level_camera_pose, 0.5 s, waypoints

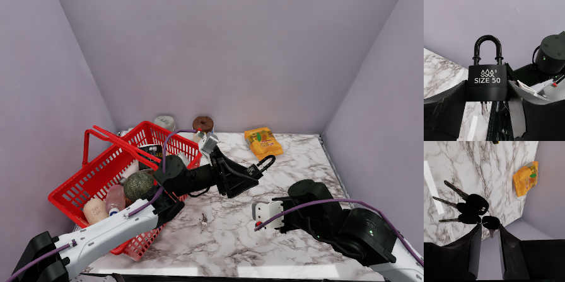R 221 566 293, -28 72 63, -4 -67 74, 25. L 101 454 318, 95 -21 23, 11 -46 -88, 57. Camera 826, 1 72 70, 100 -1 0
R555642323472572563496433574025 L525613329595479523511454412057

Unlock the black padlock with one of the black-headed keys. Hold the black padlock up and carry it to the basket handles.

R568645324487580559519444580012 L522617331598490519519499402040
